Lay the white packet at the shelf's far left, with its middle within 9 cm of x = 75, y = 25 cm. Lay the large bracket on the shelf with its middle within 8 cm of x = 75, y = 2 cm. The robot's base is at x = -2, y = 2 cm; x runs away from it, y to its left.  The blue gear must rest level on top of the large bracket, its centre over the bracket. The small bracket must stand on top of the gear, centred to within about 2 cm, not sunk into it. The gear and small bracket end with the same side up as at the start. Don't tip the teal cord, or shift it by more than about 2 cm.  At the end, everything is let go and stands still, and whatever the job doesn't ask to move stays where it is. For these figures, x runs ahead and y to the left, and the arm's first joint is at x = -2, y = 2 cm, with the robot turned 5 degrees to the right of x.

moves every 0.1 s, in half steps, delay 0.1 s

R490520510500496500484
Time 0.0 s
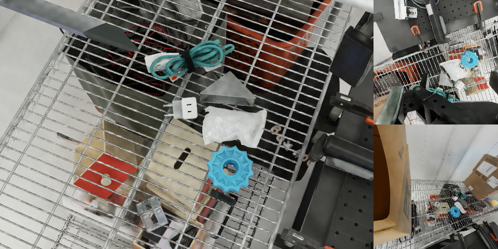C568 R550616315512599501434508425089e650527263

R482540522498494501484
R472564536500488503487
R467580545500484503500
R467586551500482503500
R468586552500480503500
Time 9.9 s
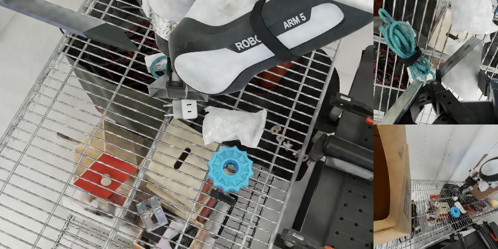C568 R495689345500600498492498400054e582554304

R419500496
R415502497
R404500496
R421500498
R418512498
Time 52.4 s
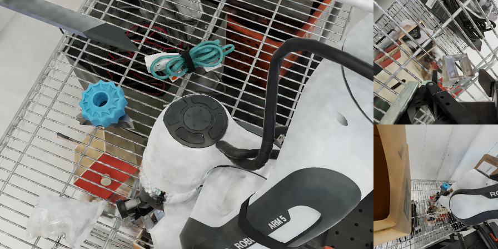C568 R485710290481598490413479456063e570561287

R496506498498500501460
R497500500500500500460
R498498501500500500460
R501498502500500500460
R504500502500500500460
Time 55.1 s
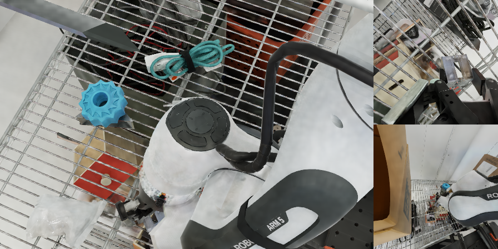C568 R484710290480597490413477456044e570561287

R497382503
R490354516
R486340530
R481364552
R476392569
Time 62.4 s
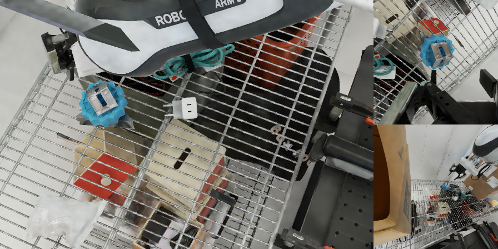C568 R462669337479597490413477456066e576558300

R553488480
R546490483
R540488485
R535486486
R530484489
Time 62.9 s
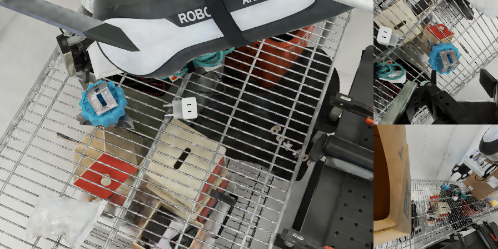C568 R469667335482598490412479456066e580553298

R524486491
R518490493
R515492496
R513494497
R510494497
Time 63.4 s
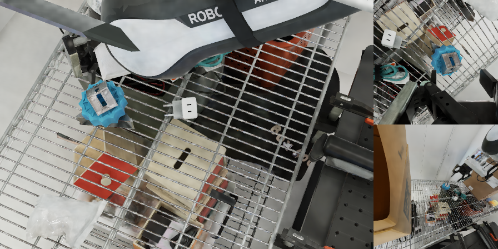C568 R471666334482598490412479456066e582551297

R507494496
R503494495
R499496496
R497500497
R496502498
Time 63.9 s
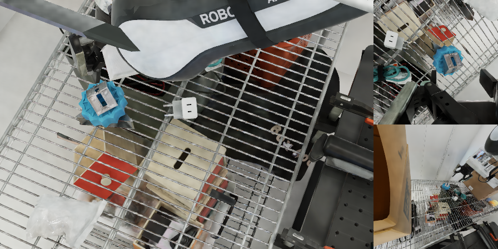C568 R473665334480598491412478457066e584549297

R496502501
R496502501
R496502501
R496502501
R496502501
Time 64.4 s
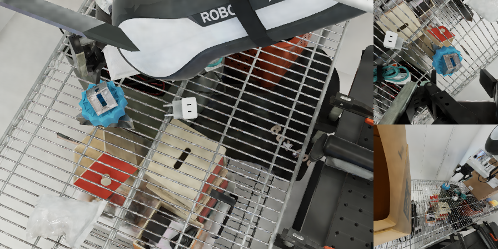C568 R472665334480597490413478457066e584549297

R496502501
R496502501
R496502501
R496502501
R496502501
R496502501
R496502501
R496502501
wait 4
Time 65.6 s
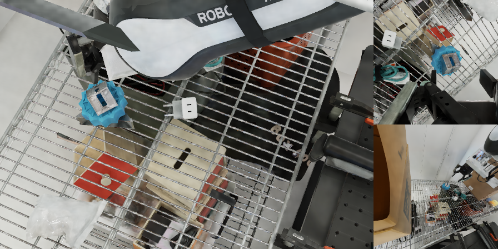C568 R472665334480597490413478457066e583549297

done
